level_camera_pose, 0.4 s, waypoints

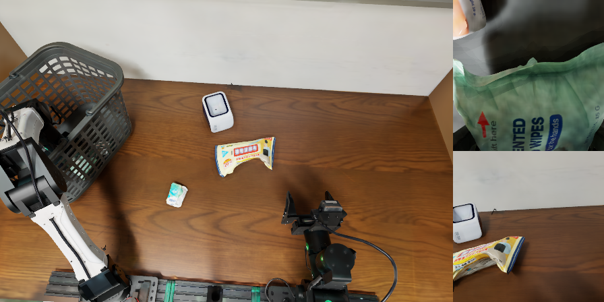R 215 662 227, -4 8 100, 100 8 4, 98. L -487 799 390, 6 100 -5, 47 2 88, 59. Camera 847, 1 88 48, 100 -1 0
R554666307496508600600508504098 L378700347506600495547502588059

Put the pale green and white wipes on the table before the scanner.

R554665307 L378686348501600504549496587048
